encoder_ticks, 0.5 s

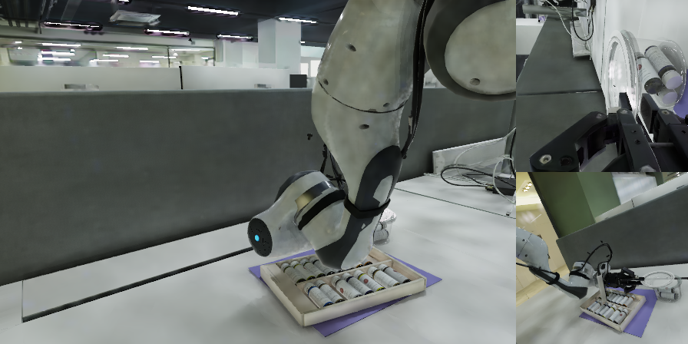R joints 34 71 -32 -87 -58 119 53, 669 -143 84, 17 -97 -18, -3 17 -98, 13. Camera 150 503 393, 80 -55 -23, -57 -82 -2
2439,2851,1689,1062,1389,3403,2648,13

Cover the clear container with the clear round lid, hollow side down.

2444,2853,1685,1060,1384,3405,2653,0
